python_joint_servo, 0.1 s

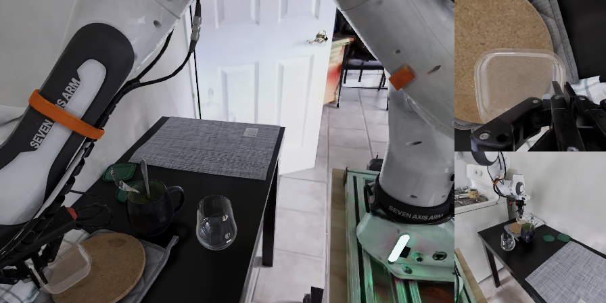R joints 16 41 11 -94 -12 136 59, 623 294 64, 1 0 -100, 46 89 1, 7. Camera 171 507 542, 28 -79 -54, -95 -30 -5
arm.servo_j([0.275, 0.724, 0.192, -1.647, -0.213, 2.371, 1.035])
arm.gripper.move(0.007)

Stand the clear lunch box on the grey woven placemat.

arm.servo_j([0.245, 0.568, 0.219, -1.765, -0.178, 2.313, 0.984])
arm.gripper.move(0.000)
